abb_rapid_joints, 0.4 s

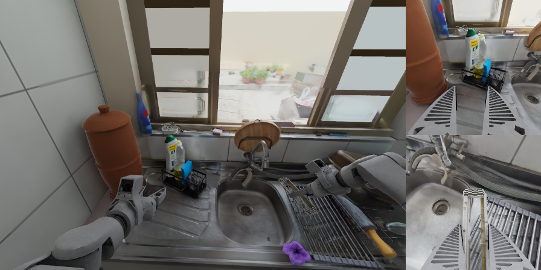R joints -40 -51 -2 -95 17 -66 40, 586 -420 80, 48 18 -86, 36 -93 1, 56. L joints 82 3 1 -162 -1 70 -2, 480 200 223, 86 -7 -50, -9 -100 0, 65. Base. Camera 57 25 700, 87 -1 -50, 0 -100 0
T_ROB_R: MoveAbsJ [-40.1,-50.9,-2.1,-95.0,17.1,-65.5,40.0], vmax, fine, tool0;
T_ROB_R: g_MoveTo 55.9;
T_ROB_L: MoveAbsJ [81.7,3.0,1.0,-161.7,-1.1,69.9,-2.0], vmax, fine, tool0;
T_ROB_L: g_MoveTo 65.0;
Set_base [0.0,0.0,0.0];

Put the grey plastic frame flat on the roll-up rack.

T_ROB_R: MoveAbsJ [-32.4,-40.2,-1.0,-88.1,19.7,-78.6,21.7], vmax, fine, tool0;
T_ROB_R: g_MoveTo 44.7;
Set_base [0.0,-0.1,0.0];
